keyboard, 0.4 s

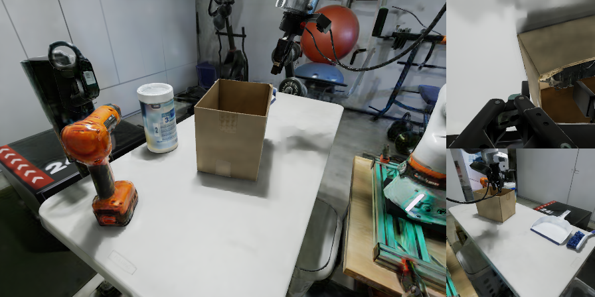R 183 178 737, -22 97 -7, -42 -16 -89, 53. Camera 439, 2 56 83, 100 -3 0

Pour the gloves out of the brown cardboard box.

> a40 f1 w10 i6 q4 j7 x1
